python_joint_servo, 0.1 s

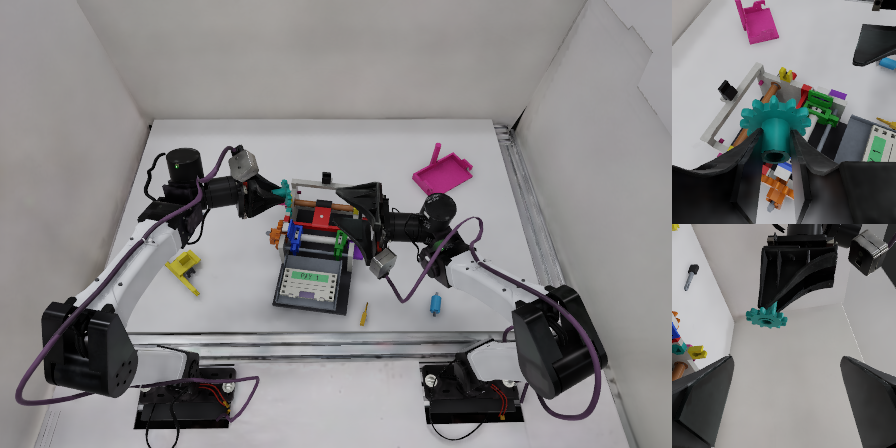R joints 24 75 37 45 -63 -80, 274 -28 281, 4 100 5, 8 -5 100, 86. L joints -12 77 59 -4 57 22, 330 101 263, 33 -93 -19, -95 -32 -7, 22. Camera -170 -14 946, 53 -1 -85, -1 -100 0
right.servo_j([0.420, 1.317, 0.639, 0.786, -1.098, -1.390])
right.gripper.move(0.086)
left.servo_j([-0.216, 1.339, 1.028, -0.064, 0.996, 0.392])
left.gripper.move(0.022)

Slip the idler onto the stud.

right.servo_j([0.440, 1.332, 0.645, 0.783, -1.065, -1.398])
right.gripper.move(0.087)
left.servo_j([-0.274, 1.281, 1.002, 0.077, 1.097, 0.338])
left.gripper.move(0.000)
